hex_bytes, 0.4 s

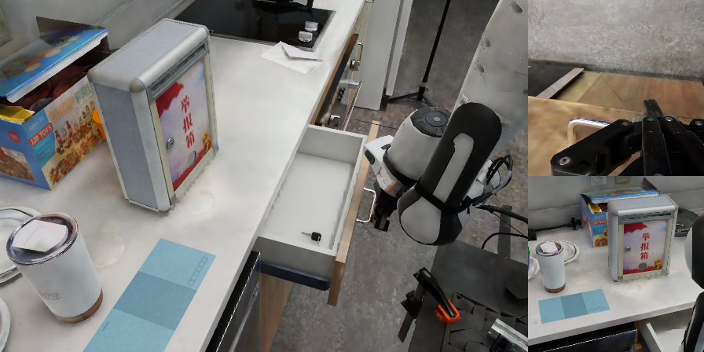R 249 734 643, -4 97 25, -31 23 -92, 1. Camera 808, 0 68 73, 100 0 0

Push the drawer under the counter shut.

5607FC8707F868A7FCFFF
